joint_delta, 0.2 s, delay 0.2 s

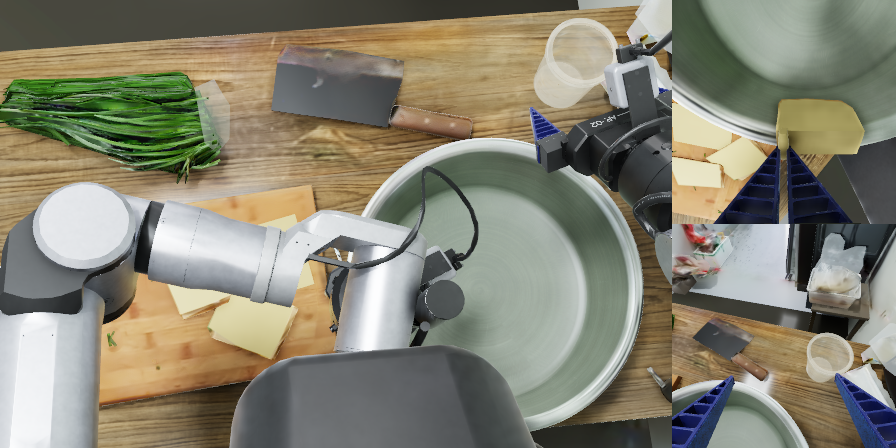R joints 1 -48 -12 -127 -52 61 -85, 434 -313 258, 77 23 -60, 27 -96 -2, 103. L joints -84 19 -83 -105 72 84 47, 209 -43 134, 0 0 -100, -90 -44 0, 8. Camera 130 -6 1148, 20 -2 -98, -10 -100 0

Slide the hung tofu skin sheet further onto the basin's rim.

L501505503493498498499492
